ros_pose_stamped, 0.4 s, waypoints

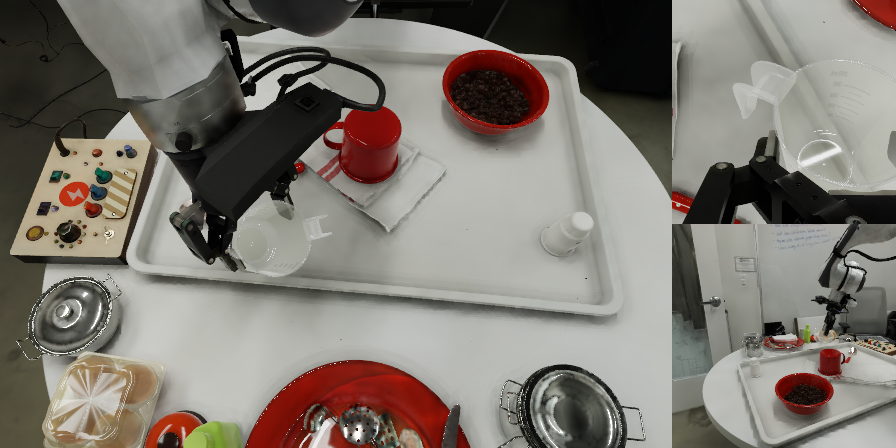R 744 -89 113, 24 21 -95, 79 -61 7, 76. Camera 952 -8 557, -45 1 -89, 1 100 0
pose: {position: {x: 0.7441, y: -0.0894, z: 0.1125}, orientation: {x: -0.883, y: -0.442, z: -0.155, w: 0.040}}
gripper: {position: 0.0761}

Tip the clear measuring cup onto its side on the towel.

pose: {position: {x: 0.6144, y: -0.1194, z: 0.1021}, orientation: {x: -0.741, y: -0.660, z: 0.092, w: -0.083}}
gripper: {position: 0.0366}
